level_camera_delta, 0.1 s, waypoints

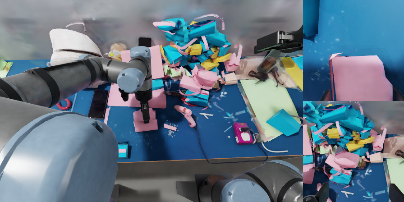R 333 317 316, -2 87 49, 100 0 4, 87. L -11 711 269, 6 89 -45, -11 46 88, 87. Camera 743, 2 90 44, 100 -3 0

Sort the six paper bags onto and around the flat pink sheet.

L500501500501500500488
